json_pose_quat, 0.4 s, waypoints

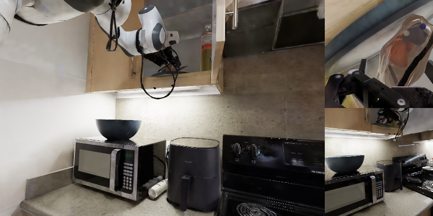R 801 -24 708, 92 -3 -39, 25 82 52, 88. Camera -30 -301 413, 93 37 7, 37 -93 3
{"arm": {"position": [0.801, -0.024, 0.708], "rotation": [0.528, 0.259, 0.794, 0.155], "gripper": 0.088}}

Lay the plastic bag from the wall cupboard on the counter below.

{"arm": {"position": [0.804, -0.018, 0.710], "rotation": [0.533, 0.254, 0.792, 0.158], "gripper": 0.084}}
